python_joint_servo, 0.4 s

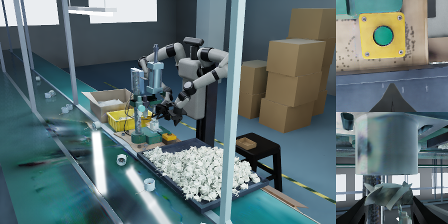R joints -64 35 -114 -125 -116 26 -73, 332 37 140, 85 22 -48, -25 97 0, 41. L joints -70 85 -86 -127 10 18 -52, 299 213 141, -2 -26 -97, -99 11 -1, 0. Camera 1281 1545 823, -54 -77 -34, -82 57 0
right.servo_j([-1.121, 0.611, -1.995, -2.180, -2.026, 0.447, -1.281])
right.gripper.move(0.041)
left.servo_j([-1.215, 1.484, -1.504, -2.212, 0.168, 0.309, -0.900])
left.gripper.move(0.000)

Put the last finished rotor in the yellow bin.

right.servo_j([-1.217, 0.797, -2.094, -2.353, -1.979, 0.437, -1.265])
right.gripper.move(0.036)
